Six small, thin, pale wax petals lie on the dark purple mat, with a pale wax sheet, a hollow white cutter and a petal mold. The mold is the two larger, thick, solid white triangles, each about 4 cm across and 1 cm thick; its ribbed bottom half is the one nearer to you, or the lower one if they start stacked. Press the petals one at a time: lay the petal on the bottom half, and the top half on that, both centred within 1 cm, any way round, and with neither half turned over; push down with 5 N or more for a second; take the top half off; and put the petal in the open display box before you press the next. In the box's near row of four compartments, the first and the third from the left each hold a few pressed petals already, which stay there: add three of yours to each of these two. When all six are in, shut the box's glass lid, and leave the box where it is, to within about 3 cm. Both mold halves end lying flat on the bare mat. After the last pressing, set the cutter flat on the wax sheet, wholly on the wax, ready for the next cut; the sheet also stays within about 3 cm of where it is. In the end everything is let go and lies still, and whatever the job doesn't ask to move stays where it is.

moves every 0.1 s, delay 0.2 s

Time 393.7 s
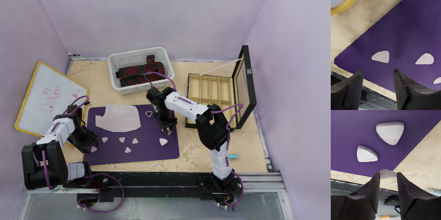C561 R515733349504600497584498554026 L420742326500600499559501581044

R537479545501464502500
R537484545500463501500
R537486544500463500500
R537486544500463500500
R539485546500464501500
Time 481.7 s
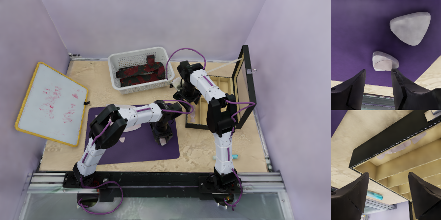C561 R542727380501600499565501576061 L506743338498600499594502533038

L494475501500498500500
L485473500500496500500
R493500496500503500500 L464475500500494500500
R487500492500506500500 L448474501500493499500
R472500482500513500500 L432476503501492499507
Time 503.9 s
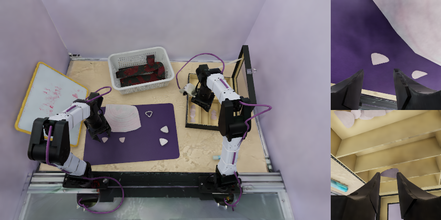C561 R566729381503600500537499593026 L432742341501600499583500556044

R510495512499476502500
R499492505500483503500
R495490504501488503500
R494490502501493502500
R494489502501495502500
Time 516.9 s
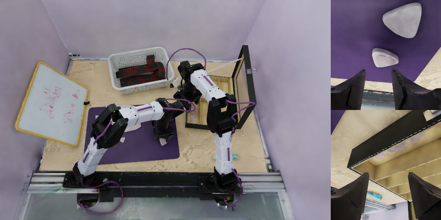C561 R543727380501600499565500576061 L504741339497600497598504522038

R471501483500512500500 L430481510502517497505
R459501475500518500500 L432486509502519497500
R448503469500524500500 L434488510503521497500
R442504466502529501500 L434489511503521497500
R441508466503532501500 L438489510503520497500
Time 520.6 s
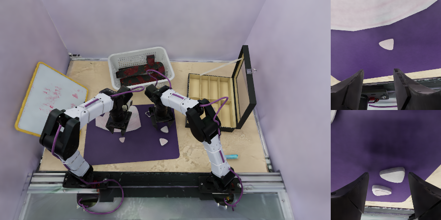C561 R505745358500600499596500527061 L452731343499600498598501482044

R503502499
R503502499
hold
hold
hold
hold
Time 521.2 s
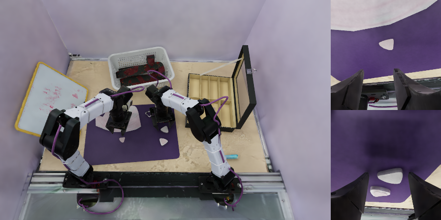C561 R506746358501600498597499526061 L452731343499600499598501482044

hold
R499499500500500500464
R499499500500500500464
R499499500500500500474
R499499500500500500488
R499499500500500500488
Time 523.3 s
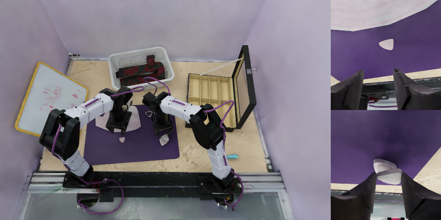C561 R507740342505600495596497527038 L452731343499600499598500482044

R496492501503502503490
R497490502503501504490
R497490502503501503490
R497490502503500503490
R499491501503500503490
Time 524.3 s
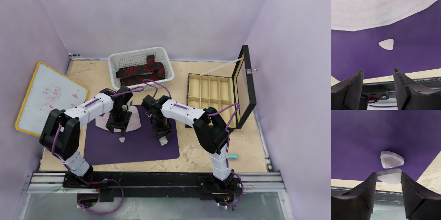C561 R505738340501600499597500525038 L452731343499600498598500482044

R501503499
R501503499
R501502500
R501502500
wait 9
R500507501
R501512502
R501514502
R501514500
R500509501
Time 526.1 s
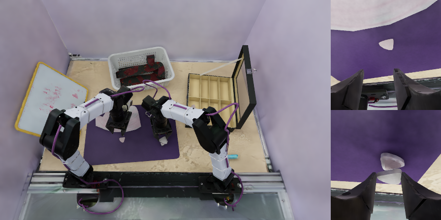C561 R505740340501600499597499525038 L452731343499600498598500482044

R499505501
R499503501
R500503501
R500502500
R501502500
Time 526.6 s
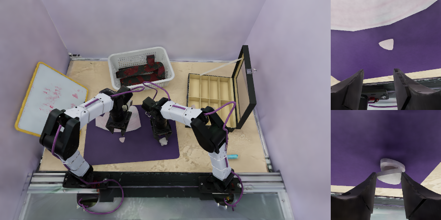C561 R505742340501600499597499525038 L452731343499600498598500482044

R501502500
hold
R501505500
R501507500
R501509500
R500511500
R500513500
R500516500
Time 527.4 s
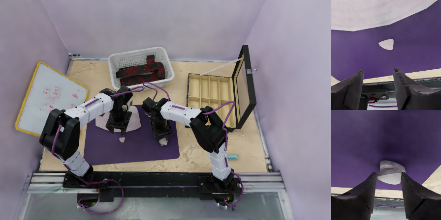C561 R505743340501600499597499525038 L452731343499600498598500482044

R500515500
R500515500
R500515500
R500515500
R500515500
R500515500
R500515500
R500515500
R500515500
R500515500
R500515500
R500515500
R500515500
R500515500
R500515500
R500515500
R500515500
R500515500
R500515500
R500515500
R500510500
R500505500
R500500500
R500495500
R501489504
R501483507
R503480522
R505478537
R506488546
R509499545
R508509528
R504512515499497499490
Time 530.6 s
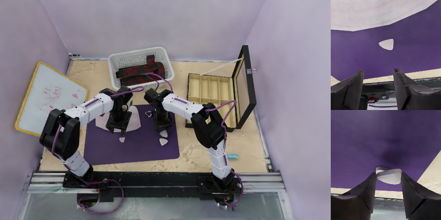C561 R506740351500600500597500523038 L452731343499600498598500482044

R500507506
R496503506
R496502505
R496503504
R497503503
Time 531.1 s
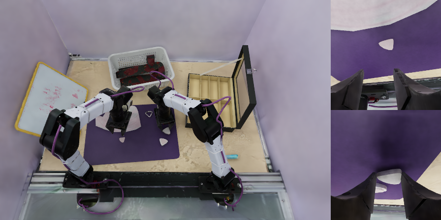C561 R509745356502600497597499524038 L452731343499600498598500482044

R498503501
hold
hold
R500501500500500500517
R500500500500500500517
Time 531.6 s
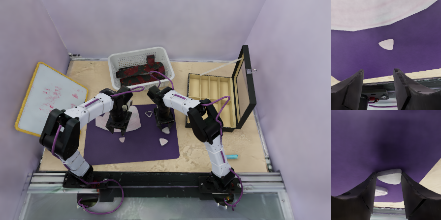C561 R508746357501600498597499524038 L452731343499600498598500482044

R500500500500500500515
hold
hold
hold
hold
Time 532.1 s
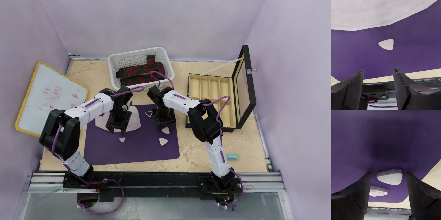C561 R508746357501600498597499524053 L452731343499600498598500482044

R500492500
R500485500
R499478500
R499471501
R496467493502499500500
R495465483502497500500
R493471465503497500500
R492476452504497500500
R496487455504498500480
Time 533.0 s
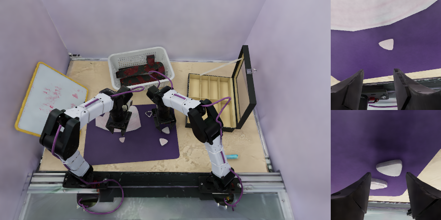C561 R508743353503600496596498526053 L452731343499600498598500482044

R495495470505500501480
R495497491506502502485
R495495502506503502500
R495490508506503502500
R496489508506503502500
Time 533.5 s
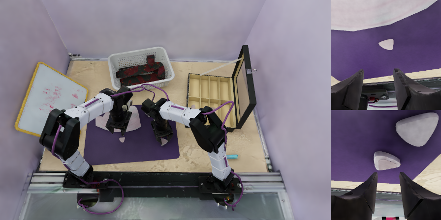C561 R508742337506600494594496533034 L452731343499600498598500482044

R497488507505503502500
R498488507505503502500
R497488506504503502500
R497489505504502502500
R498493503
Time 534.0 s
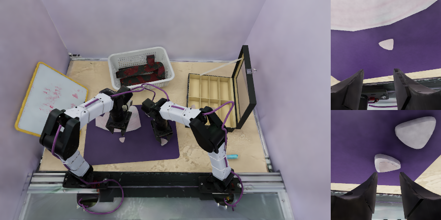C561 R507742338505600497595496531034 L452731343499600498598500482044

R499497502
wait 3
R499505500
R499509500
R500511499
R501514498
R503516497
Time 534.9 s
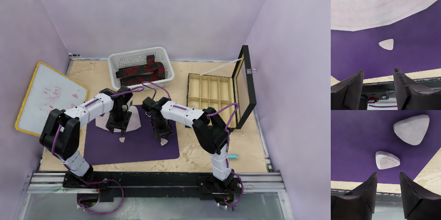C561 R507739339503600500596497529034 L452731343499600498598500482044

R505516495498500498500
R505514494497500497500
R506513494497500497500
R506512494497499497500
R506513494497499497500
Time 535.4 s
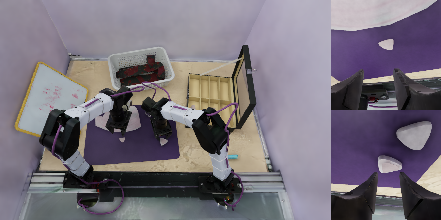C561 R506740340502600502596498529034 L452731343499600498598500482044

R506513494497499497500
R506512494497499497500
R504510495497499498500
R503510497
R501509499
R500507499
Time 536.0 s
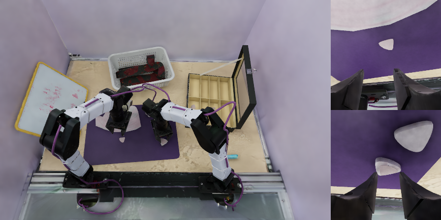C561 R507743339504600500596496529034 L452731343499600498598500482044

R499504500
R499504500
R499503500
R499503500
R499503500
R499503500
R499503499
R499503499
R499503499500500500494
R499503500500500500494
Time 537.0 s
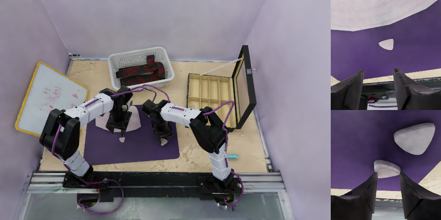C561 R508744339504600499595496530034 L452731343499600498598500482044

R500503500500500500488
R501503500500500499488
R501503501500500499488
R501503501500500499488
R501503501500500499494
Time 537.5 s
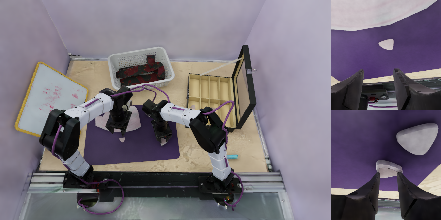C561 R507744339503600499595497530026 L452731343499600498598500482044

R501503500500500499494
R501496501500500499494 L502505500
R501490501500500499504 L504511499
R501484501 L506521498
R501477501 L506529497
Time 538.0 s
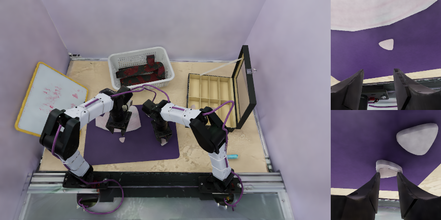C561 R507744339503600499595497530026 L452732344499600499598500482044

R501468502501496499500 L507528498
R502459504501492500500 L508524500
R509451509502485501500 L508513503503500498500
R518445512501479502500 L506507503503500498500
R533449519502474502500 L505502502
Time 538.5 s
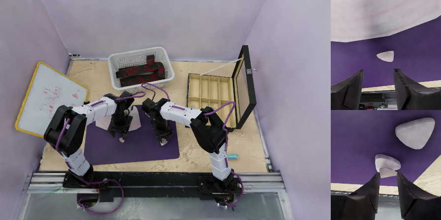C561 R507741339505600498594496533026 L452741342498600496599501483044

R546453527502472503500 L504501501
R556463533502471503500 L504501499
R561471534501469502500 L503500499
R563478531501467501500 L503500498
R564482528500465501500 L502500498
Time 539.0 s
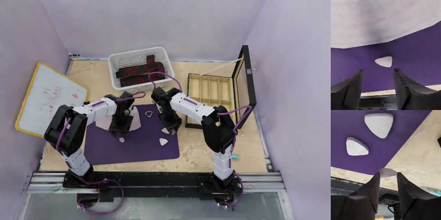C561 R520731348503600499583498556026 L453742343499600499599500483044

R563482528500465501500
R562481530501465502500
R561481531501465503500
R560480531501464503500
R559480532501465503500
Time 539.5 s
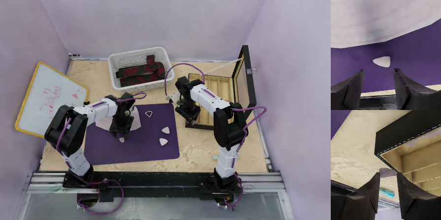C561 R545731362504600498560500580026 L453742343500600498599500483044

R558480535501465503500
R549484534502467503500
R542491530501469502500
R524497517499474502500
R510496512500478502500
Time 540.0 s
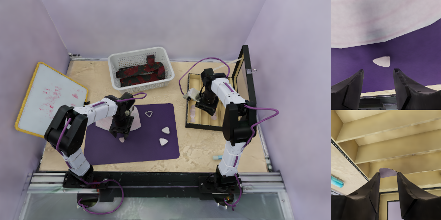C561 R570729375503600499530500595026 L453742343500600498599500483044

R500492509501485503500
R498489508502491503500
R496488506502495503500
R496488505502497503500
R496488505502498503500
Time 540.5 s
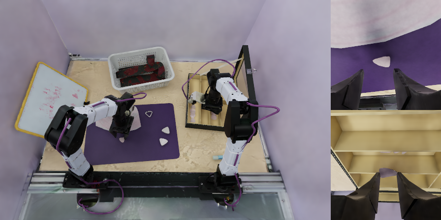C561 R575731377503600497510503599026 L453742343500600498599500483044

R496488505502499503500
R496489504502499502500
R497492501
R498495497
R499496497
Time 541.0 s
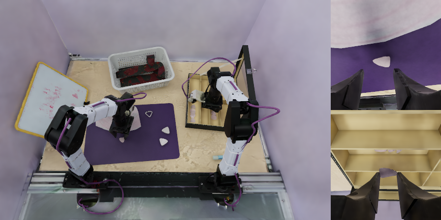C561 R575729379502600499508501600026 L453742343500600498599500483044

R499496499
R500496500
R500496501
R500497501
R500497501
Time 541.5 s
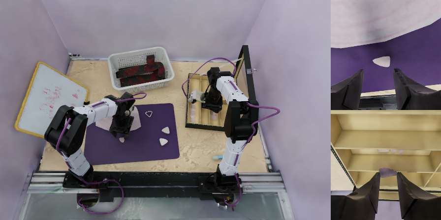C561 R574729378501600497508503600026 L453742343500600499599500483044

R500497501
R500497501
hold
hold
hold
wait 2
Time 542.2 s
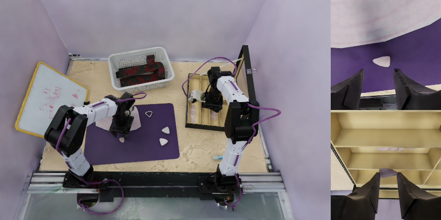C561 R574728378501600498508501600026 L453742343500600499599500483044

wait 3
R501507501 L501505500
R501513501500501500500 L501509500499501499500
R501519500 L501512500
R501525497 L501513500
R501528495 L500511500
R501528496 L500510500
R501523497 L499509500
R501524497497501500500 L499508499
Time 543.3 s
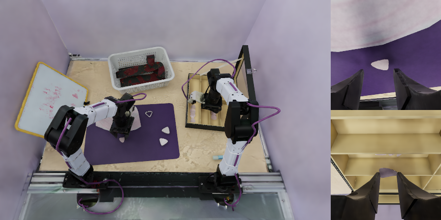C561 R574732379501600500508499600026 L454744343501600500599499483044

R501525495496501500500 L498508498
R501525493495501500500 L498508498
R501525492495501500500 L498507498
R501524492495501500500 L499504499
R501522492495501500500
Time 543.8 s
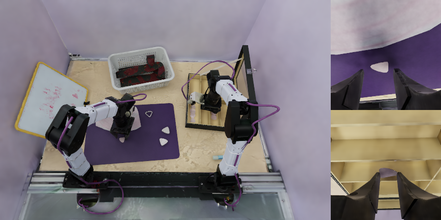C561 R574734380501600503508497600026 L454745343501600499599499483044

R501520493495501500500
R501519493494501500500 L500502501
R501519492494501500500 L499505501
R501519491494501500500 L499508500
R501517492494501500500 L499507500
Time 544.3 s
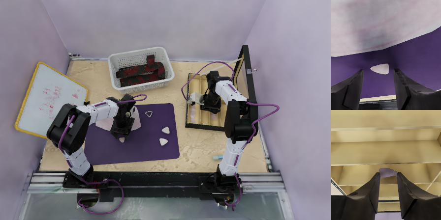C561 R574736380501600503508497600026 L454746343501600498598499482044

R501515492495501500500 L499505500
R501510494496501500500 L500504500
R501504496 L500504500
L500504501
L499504501
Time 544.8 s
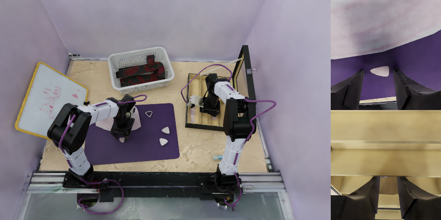C561 R575740378501600498508502600026 L454747342501600498598499482044

L500504501
L499504500
L500504500
L500504500
R499499501501500500514 L500504501501500500494
R500499501501499500507 L499504500500500500494
R500499501501499500505 L500504501500500499488
L500504500500499499488
L501504500500499499488
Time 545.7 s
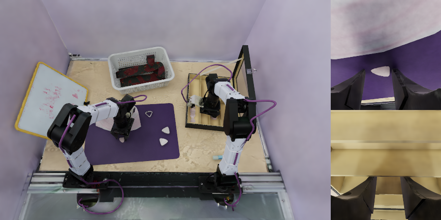C561 R575740378501600498509502600035 L454747342500600498598499481038

L501504500500499499488
L501504500500499499488
L501504500500499499488
L501504500500499499494
L501504500500499500494
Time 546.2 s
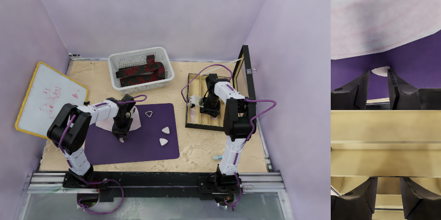C561 R575741378501600498509502600034 L454747342501600498598499481026

L501497500500499500494
R500498500 L501490500500499499504
R500491501 L501484500
R500484501 L501478500
R500477501 L511472499500496500500
R500471502 L521466500501493500500
R499466504 L542466502502490500500
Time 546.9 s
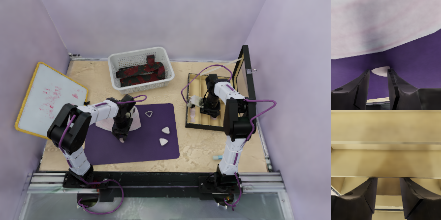C561 R575741378501600497508503600034 L454747342501600497598499481026

R500464505 L558470499502489500500
R500466503 L568477495500487501500
R500468502500501500500 L570484493499484503500
R498474501500505500500 L569487492498482504500
R497480500500510500500 L569485493499481504500
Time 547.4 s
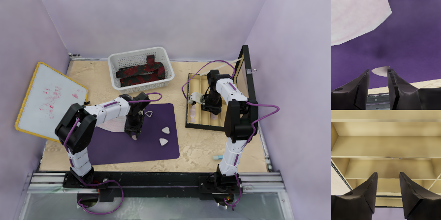C561 R575732378501600498508502600034 L473739343503600500599497487026

R489485498500517500500 L564486494499482503500
R481488497500522500500 L559488494500483504500
R467490497501526500527 L540495494499485504500
R454494496501528500527 L525500495499486505500
R448497495500530500520 L508498495499489505500
